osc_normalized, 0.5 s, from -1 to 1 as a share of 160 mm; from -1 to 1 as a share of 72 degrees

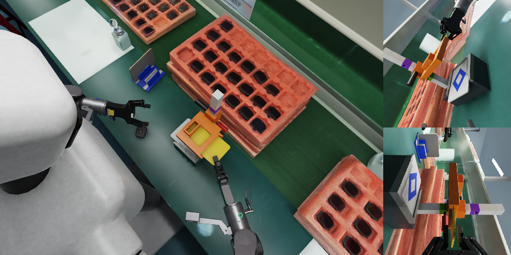R 291 -141 166, 43 90 0, 1 0 100, 14. L 225 151 119, 66 -74 -15, -49 -26 -83, 70. Camera 142 -195 851, 23 26 -94, 75 -66 0

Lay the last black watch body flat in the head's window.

[-0.002, -0.009, -0.003, -0.001, 0.005, 0.005, 1.00, -0.217, 0.155, -0.213, -0.120, 0.364, 0.135, -1.00]
